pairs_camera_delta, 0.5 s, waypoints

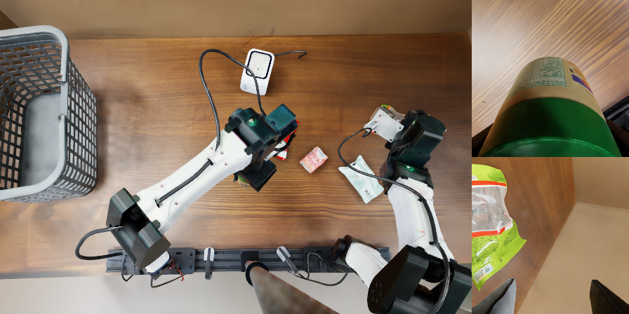R 466 -92 772, 53 -53 66, 20 -68 -70, 56. L 30 40 731, 2 33 95, 72 65 -24, 67. Camera 893, 0 -30 -95

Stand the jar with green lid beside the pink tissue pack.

R: position x=+0 y=+0 z=+0 rotation rx=-0.1 ry=+0.0 rz=+0.1 grip=+1 | L: position x=+112 y=+23 z=+53 rotation rx=-0.1 ry=+3.1 rz=+13.9 grip=-5
